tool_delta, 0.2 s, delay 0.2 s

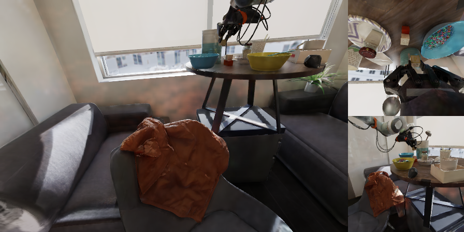R 275 13 893, -17 81 56, -97 -2 -25, 30. Camera 148, -3 47 88, 100 6 0

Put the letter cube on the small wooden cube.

R541467500510501510470
